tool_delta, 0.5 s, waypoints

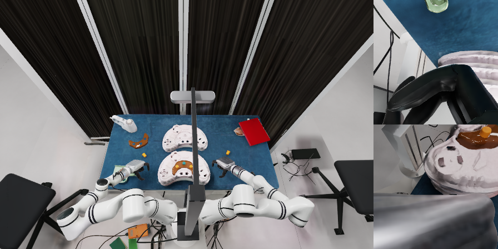R 215 1182 451, -52 80 -29, -48 0 88, 73, tips -19 82 132, -29 141 144, -35 81 101, -52 80 94, -58 82 63. L -235 1182 427, 59 75 -29, 34 9 94, 58, tips 11 83 134, 24 130 148, 29 81 93, 42 77 76, 60 72 74. Camera 1278, 2 83 56, 100 -2 0

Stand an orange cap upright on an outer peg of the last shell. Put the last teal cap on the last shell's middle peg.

R482514494507483483478t501504496i500492500l500500500 L557477469509506502473t499506494i500491498m500500500
